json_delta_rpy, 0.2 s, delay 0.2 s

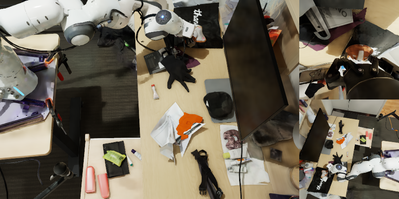R 866 242 51, 55 29 -79, -23 95 19, 76. Camera 524 -660 1140, 6 44 -90, 99 -10 1

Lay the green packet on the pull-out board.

{}
